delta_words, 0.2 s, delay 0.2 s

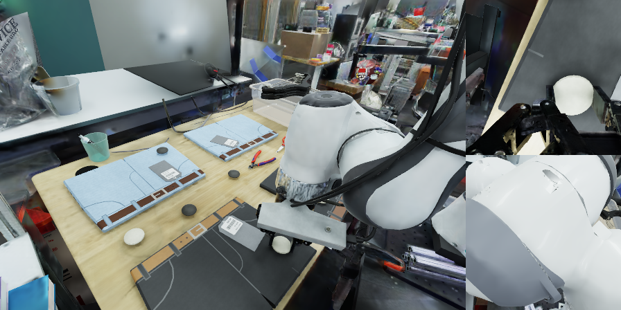R 145 446 313, 1 100 0, -95 1 31, 43. Camera 481, 4 56 83, 100 -7 0

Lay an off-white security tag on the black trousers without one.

R right 6 away 1 ccw 2 tipleft 1 close 40
